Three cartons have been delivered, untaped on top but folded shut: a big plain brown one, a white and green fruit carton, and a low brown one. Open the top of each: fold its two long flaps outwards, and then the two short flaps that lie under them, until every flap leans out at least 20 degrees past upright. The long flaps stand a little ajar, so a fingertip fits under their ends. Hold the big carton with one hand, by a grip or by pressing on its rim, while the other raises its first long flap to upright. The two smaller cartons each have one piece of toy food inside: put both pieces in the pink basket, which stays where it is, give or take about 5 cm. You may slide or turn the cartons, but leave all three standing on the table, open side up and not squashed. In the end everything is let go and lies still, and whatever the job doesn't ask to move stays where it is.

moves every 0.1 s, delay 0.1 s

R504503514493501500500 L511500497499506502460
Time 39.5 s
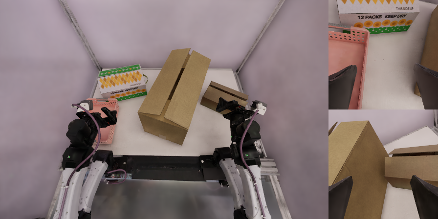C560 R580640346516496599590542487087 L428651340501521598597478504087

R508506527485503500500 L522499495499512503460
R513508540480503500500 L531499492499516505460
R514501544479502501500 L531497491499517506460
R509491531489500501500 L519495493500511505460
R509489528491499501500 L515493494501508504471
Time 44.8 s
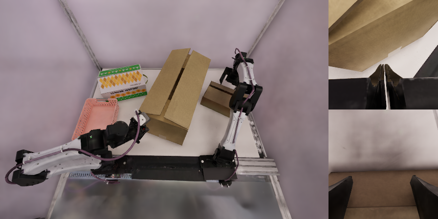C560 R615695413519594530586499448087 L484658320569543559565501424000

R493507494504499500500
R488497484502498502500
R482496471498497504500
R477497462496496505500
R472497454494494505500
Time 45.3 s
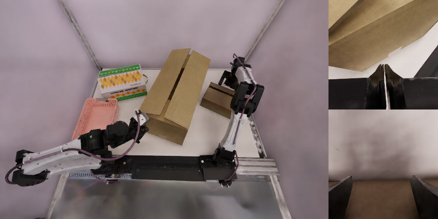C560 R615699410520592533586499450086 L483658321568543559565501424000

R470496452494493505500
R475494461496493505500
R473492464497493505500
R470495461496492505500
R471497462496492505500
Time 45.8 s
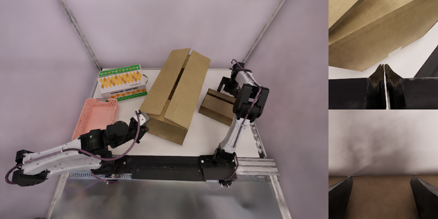C560 R609699396517594528588499453086 L483658321568543559565501424000

R467498457494492505500
R467499456494492506500
R470498460494492505500
R467499456493492506500
R467499454493492506500
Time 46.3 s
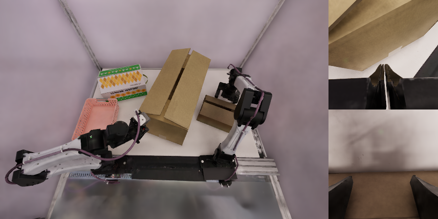C560 R602698384513596525591498460086 L483658321568544559565501424000

R470501456493493506500
R468501452492493506500
R467502451491492506500
R469502453492493505500
R469502453491493505500
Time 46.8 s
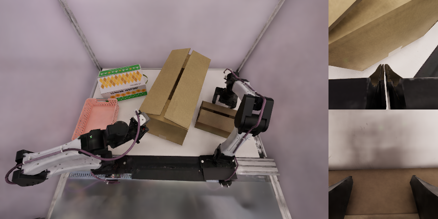C560 R595697373510597524594499466086 L483658321568544559565501424000

R475502460491495505500
R480501467491496505500
R486492481492498505500
R490482493494498505500
R492470503496498506500
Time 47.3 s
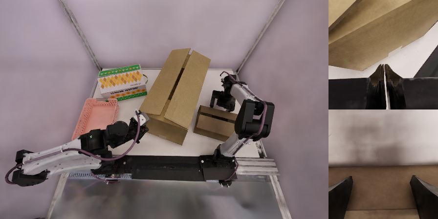C560 R590695366508598520595498470086 L483658321568544559565501424000

R493463514500497506500
R492468526507494511500
R490477531511492516500
R490484536514490520500
R491485541517489522500
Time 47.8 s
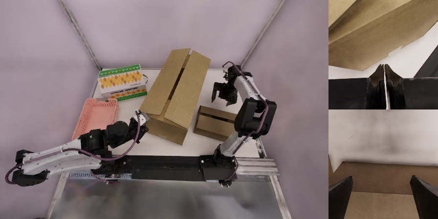C560 R589684374499597526597507475086 L483658321568544559565501424000

R490483547521488522500
R487479551523487523500
R487476552525486523500
R487475553525486523500
R488474551526486523500
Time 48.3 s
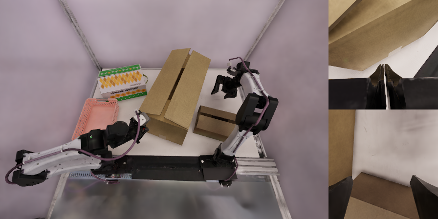C560 R589681388475588541594533488086 L483658321568544559565501424000

R488472550526486523500
R488471549526485523500
R488469548527485523500
R489468547527484523500
R489467544527484523500
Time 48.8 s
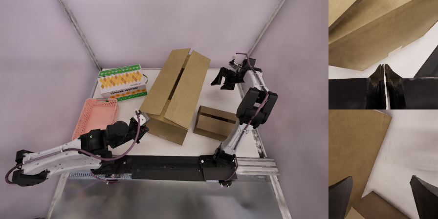C560 R588677404451568555584554508086 L483658321568544559565501424000

R490465543527484523500
R492465539527484522500
R492467528522487518500
R493469523519487517500
R494470519517487517500
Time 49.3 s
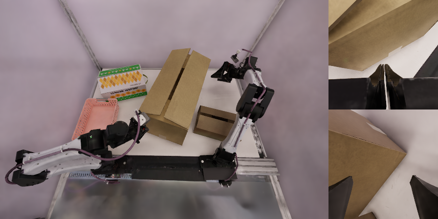C560 R587673418433543560569565531086 L483658321568544559565501424000

R495471519516487517500
R496477511513489514500
R497480507511490512500
R498478505510490510500
R499477507511490510500
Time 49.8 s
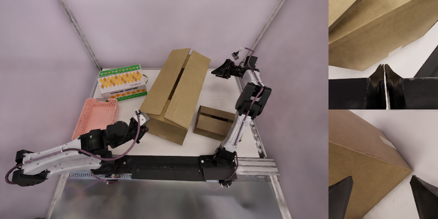C560 R587670424424527559558569543086 L483658321568544559565501424000

R500479507510490510500
R500482505509490510500
R500483504508490510500
R500483502507491508500
R499484498506493506500
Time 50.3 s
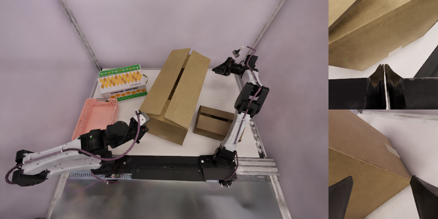C560 R587668428419517555549570551086 L483658321568544559565501424000

R500484496506494504500
R500485495505495503500
R500487495504495503500
R500488494504495503500
R500489495503496502500
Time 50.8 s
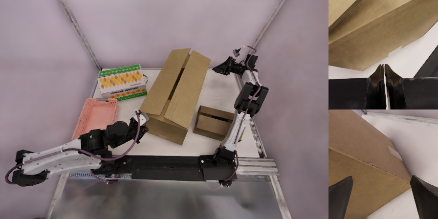C560 R587667428417513554546570554086 L483658321568544559565501424000

R500491497503497501500
R500494498
R499497499
hold
hold
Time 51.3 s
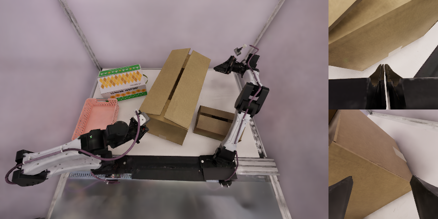C560 R587664427415510551543569558086 L483658321568544559565501424000

hold
hold
hold
hold
hold
hold
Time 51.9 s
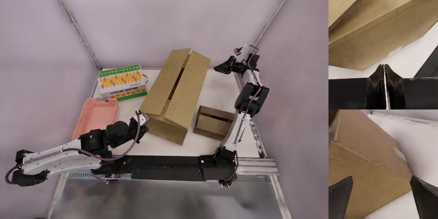C560 R587664427415510551543569558086 L483658321568544559565501424000

R496500505500500500460 L500500501
R493499508501499501460 L501500502
R488498512501499501460 L501500504
R483500516502498502460 L502500504
R479500519502497502460 L503500505
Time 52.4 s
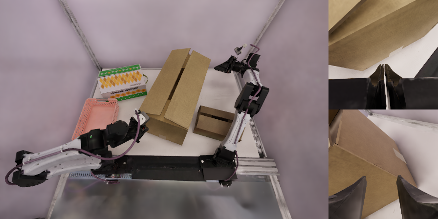C560 R587663429415509551543569559037 L483658321568544559566501425000

R473499522503496502471 L505499505
R470497523504495502494 L505498506501501499500
R468496523504495503500 L507497507
R466497522503497502500 L507496508502501498500
R464498522502498502500 L508496508502502498500
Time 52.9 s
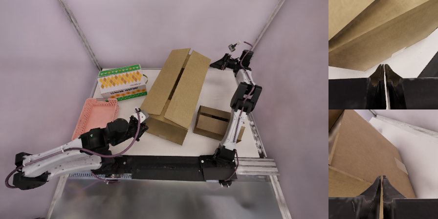C560 R579663436412505547538568563000 L483659323567544560567501425000

R468499511 L509495512502502498500
R473499502 L511495515502502498500
R479500493 L513495518502502498500
R481499488499503501500 L514494519502503497500
R492486491504504498500 L509493520502504497500
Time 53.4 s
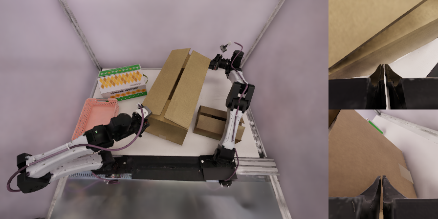C560 R569668437410505543534570563000 L484660329565546560568501426000

R502475496510505496500 L504492523503504496500
R513474496513505495500 L499490533505503495500
R519478494514505494500 L498489541506503495500
R525482492514505493500 L499488547507504494500
R529483491514506492500 L502487549508505494500
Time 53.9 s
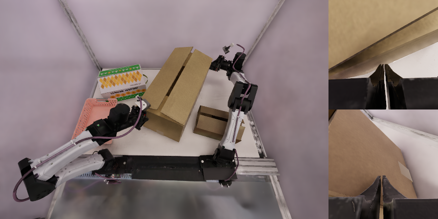C560 R574667437414505551542564564000 L481662339565548559568498427000

R521484491512504493500 L507484538509507494500
R522486489512505493500 L510483537509508494500
R524487487512505492500 L511483539509508494500
R519489487509504494500 L510484534508507495500
R522488486510505493500 L511483539509506494500
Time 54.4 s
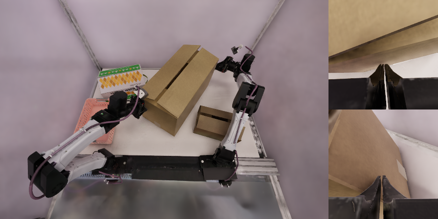C560 R586666435419506559553552567000 L478663354565547560568497427000

R523488485510505493500 L512482540510507494500
R517489486508504494500 L511483535509506495500
R520488484509505494500 L513483540510506494500
R521489482509506493500 L515483541510506494500
R515489483508505494500 L514484534509506495500
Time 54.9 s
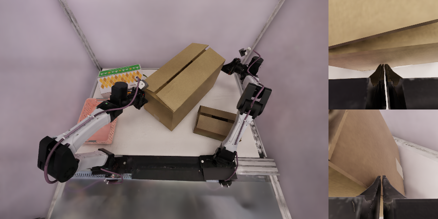C560 R596666432425506565561543566000 L479663367567544560568497426000

R518488481508506494500 L516484538509506495500
R518488481508506493500 L517485539509507495500
R513489483507505494500 L515485533508506495500
R515489480507506494500 L518486537509506495500
R516490478507507494500 L519487536508507495500
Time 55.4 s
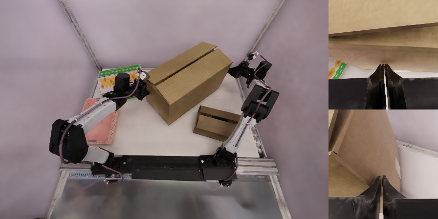C560 R606666426432507573570535562000 L481663382568541560567497426000

R510490481506505495500 L518487529508507495500
R512490478506506495500 L520488533507507495500
R512490477507507494500 L521489533507507495500
R508491480506506494500 L518489528506506496500
R509490477506507494500 L521490531506507496500
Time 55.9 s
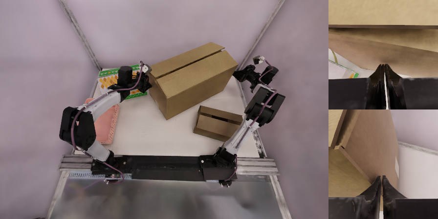C560 R614666419440507580578528556000 L483662395569538561567498426000

R509490476506508493500 L523492531506507496500
R510492469506510493500 L524492538506507496500
R510491466506511493500 L526495540505507495500
R507491466506512493500 L525496538504507495500
R504492467506513493500 L525496537504507495500
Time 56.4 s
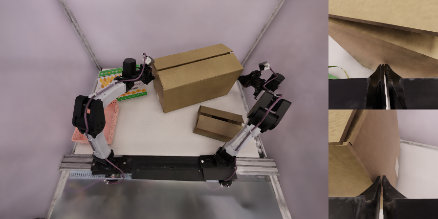C560 R621666409451508587586521547000 L487662411571534562566500425000

R500492466505513493500 L526496535504507495500
R497492467505513493500 L525497531503507496500
R496492476504509494500 L521498518501507496500
R495493479504509495500 L519500513500507497500
R494495481504508496500 L518502510499507497500
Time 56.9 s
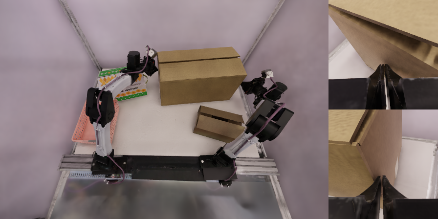C560 R622665398464508593593513534000 L492660426572528563565502424000

R494498483503507497500 L516503507498506497500
R497497484502506498500 L511505505498506497500
R501497486502505498500 L506508501497506498500
R502499488502505498500 L506507499497506498500
R505498489502504499500 L504507497497505498500
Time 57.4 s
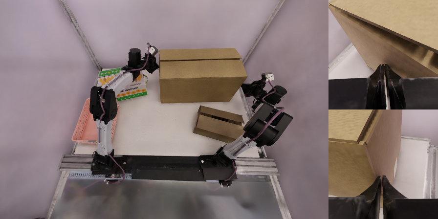C560 R621664393471508595595511528000 L493659431574526562564503423000

R507497492502503498500 L500508495496504499500
R509497493502503498500 L498507495496504499500
R509496494502502498500 L495507495497503499500
R508496494 L493507496497503499500
R508495495 L493506495497502500500
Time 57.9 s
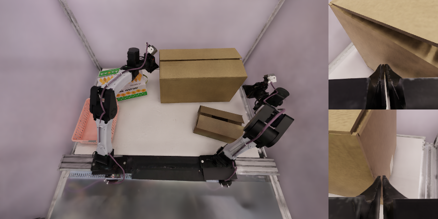C560 R624664391474508596596510526000 L492659432576525560562502422000

R506495496 L496507494497503500500
R504496498 L499507493497503500500
R501496500 L502507492497503500500
R501497500 L502507492497503500500
R501497500 L502507493497502500500
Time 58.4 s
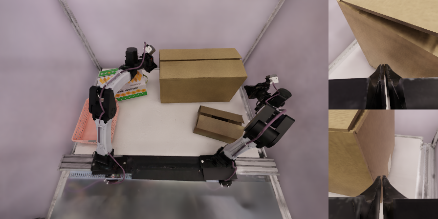C560 R626664390474507596596509526000 L490659432576525560562501422000

R501497500 L502507493497502500500
R501497500 L502507493497502500500
R501497500 L501507494497501500500
R501497500 L501504495
R501497500 L500500497
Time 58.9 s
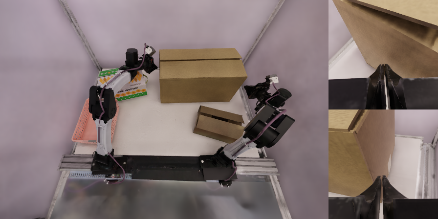C560 R626664390474507596596509526000 L491661431577527558561499421000

R501497500 L501496499
R501498500 L501494500
R501498500 L501494500
L501494500
L501494500
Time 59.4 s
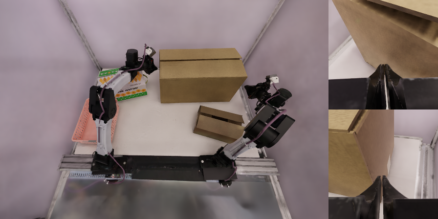C560 R626663390474507596596508526000 L490662430577527558561498421000

L501494500
L501494500
L501494500
L501494500
L501494500
L501495500
L500497500
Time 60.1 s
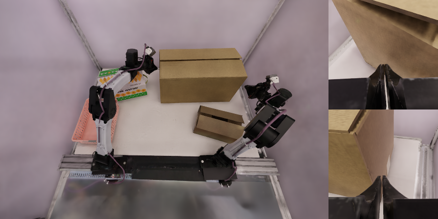C560 R626663390474507596596508526000 L490662430577527558561499421000

L500498501
hold
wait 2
R500487492502497495540 L495494500497499497540
R500474485505494490540 L490488500494497493540
R499467481506493487540 L488485500493497491540
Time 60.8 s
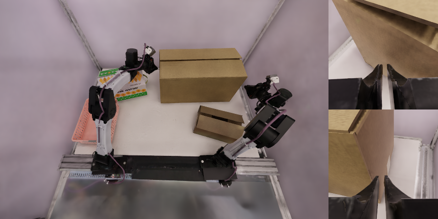C560 R626663389474507596596508526021 L490661430577527558561497421022

R492458482508490483540 L484479500491496489512
R483457486508488482540 L480476501490495488509
R481467489506488485532 L483478500491496488500
R476470492505488485510 L484478500490496487500
R472472495505488485505 L486479499489496486500
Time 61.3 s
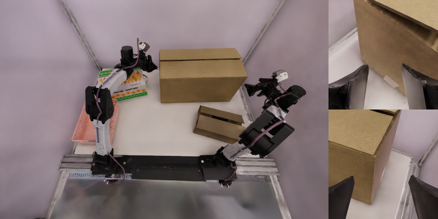C560 R625646383465502594593485534084 L485656430576524560564481426050

R475479497503490488500 L489482499491497488500
R469478504504489487500 L490482500491496488500
R463480510504487486500 L492480500491496487500
R466487512503488488500 L493481501493497488500
R463486514504488487500 L494482502493497487500
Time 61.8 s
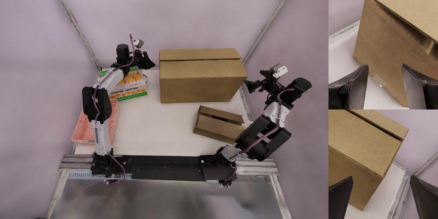C560 R617635384456502590584465542086 L483652430576522561565463433050

R463487515505489487500 L495482503493496487500
R466489514504490488500 L496483503494497488500
R463487517505490487500 L497484503494496487500
R464488518505491486500 L498485503493496487500
R469491517504492488500 L497487503494496488500
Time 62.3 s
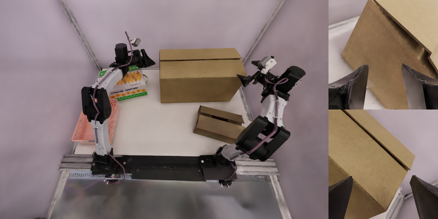C560 R605628390443503582570448550086 L482650429576520562561446442050

R466494520505492487500 L498490503493496488500
R467498522504492487500 L498492503492496487500
R471504522502493489500 L498494503492496488500
R469505525503492488500 L498497503491496488500
R468505525503492487500 L499501503490496487500
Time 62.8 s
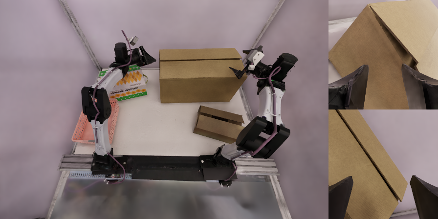C560 R592620396434504575553432550086 L484646430576516563555432452050

R471506523503493488500 L499503503491496489500
R466505523503493487500 L500506503490496488500
R465506523504493487500 L500508504489496488500
R469506521503494488500 L501509505490496489500
R466509522503493487500 L502513506489496489500
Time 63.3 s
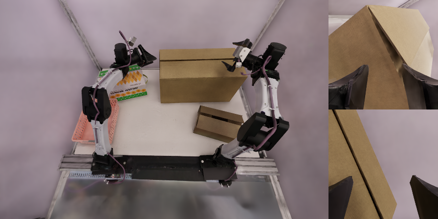C560 R580615404428508569536420547086 L484644430575513564546420463050

R469512521502493487500 L503517507489496489500
R469513520502493488500 L503521507488496489500
R477515515500495491500 L502523508490496492500
R480517512499496492500 L501525509491496494500
R483515511499497493500 L501527510492497495500
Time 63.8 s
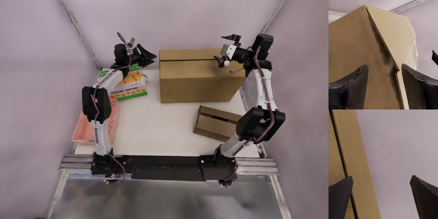C560 R569614410423513563520412543086 L485642429575510565536411473050

R481513511499496493500 L501530510492497496500
R481514510499496494500 L501532510492497496500
R483515509498497495500 L502535510492497497500
R485515508497497495500 L502537510492497498500
R487514508497498495500 L502538511492497498500
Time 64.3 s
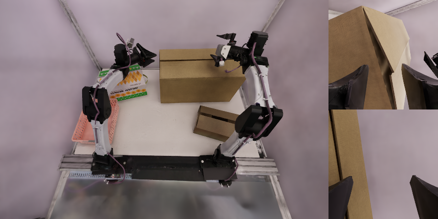C560 R565613413422516561513409540086 L485641430575509566531408477050

R486513508498497496500 L502538511492497498500
R486515507497497496500 L501539511493497498500
R488516506497498497500 L501539511493498499500
R491516505496499498500 L501538510494498500500
R492516504496499498500 L500537510495498501500
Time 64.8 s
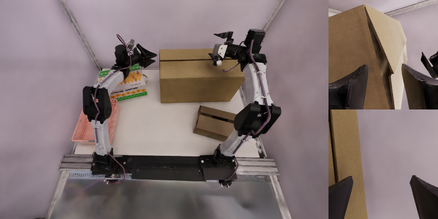C560 R563613414422517560509408538086 L486642430575509566528406481050

R493515503496499499500 L500535510496498501500
R493515503495499499500 L500532509496498502500
R493515503495499499500 L500524506497499501500
R494514503496499499500 L500509502
R496510502497499500500 L500496499
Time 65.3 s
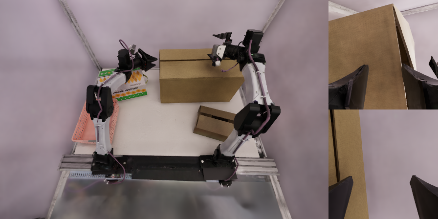C560 R561615415421519559508409540086 L486653433573513567529405487050

R499504501 L500491499
L500492499
L500493499
L500494499
L500494499
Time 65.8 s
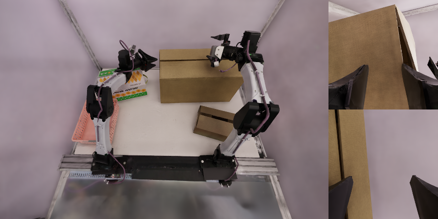C560 R561617415421521558507409542086 L486653433573513567529405486050

L500494499
L500494499
L500494499
L500494499
L500494499
L500494499
L500494499
L500494499
L500495499
L500495499
L500495499
L500495499
L502494497
L504493495
L506493493501501500500
L507496492500502500500
L505501494
L503506496
L501509498
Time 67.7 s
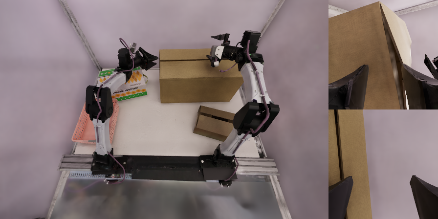C560 R561617415421520558507409542086 L488648431574510566528406483050

L501510498
L500509499
L500510499
L500510499
L500509499
L500509499
L500508499
L500507499
L500505500
L500503500
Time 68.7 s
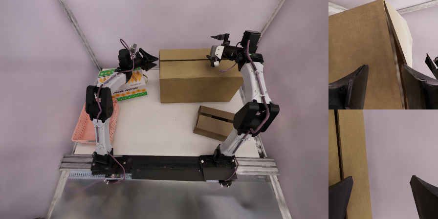C560 R561617415421520558507409542086 L488650431574511566529405484050

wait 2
L502504500
L503505500
L504506500
L503505500
L502503501
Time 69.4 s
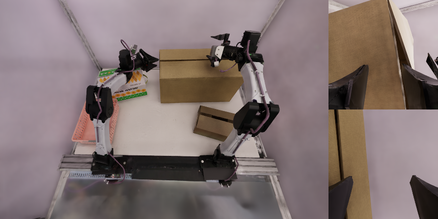C560 R561617415421520558507409542086 L489651430575512566529405485050

L501502502
L500501502
L500501502
L500501502
L500501502
L500500502
L500500502
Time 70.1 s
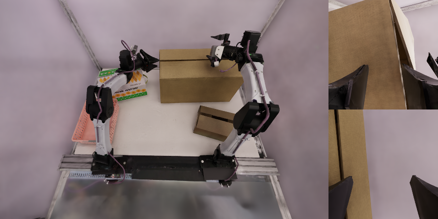C560 R561617415421520558507409542086 L489651430575512565529405485050

L500501502
L500502502
L500503502
L500503502
L500503501
